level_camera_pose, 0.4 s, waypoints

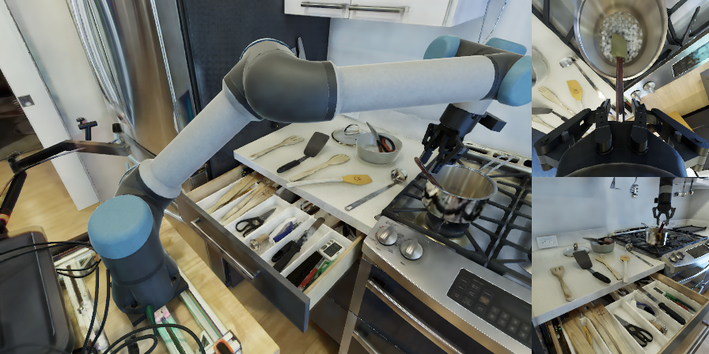R 422 422 643, -27 96 -2, 7 0 -100, 42. Camera 632, -2 58 82, 100 3 0
R606606411473596498507500400042

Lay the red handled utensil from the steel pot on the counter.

R604609412474597498508500400000
